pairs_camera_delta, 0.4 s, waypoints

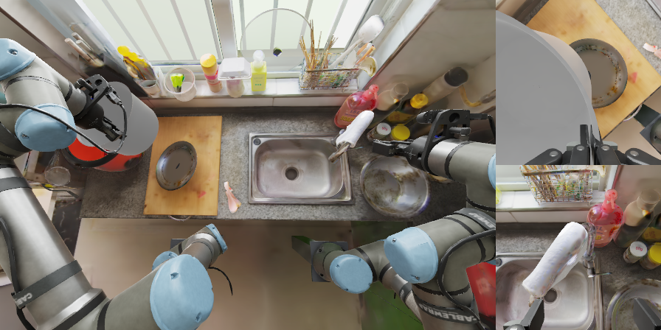R 394 -61 584, 3 -27 96, 100 -1 -3, 87. L -391 -93 652, 9 27 96, 71 66 -25, 5. Camera 998, -4 -24 -97

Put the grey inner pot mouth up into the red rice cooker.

L: position x=-168 y=-1 z=+37 rotation rx=-4.2 ry=-11.5 rz=+7.4 grip=-5
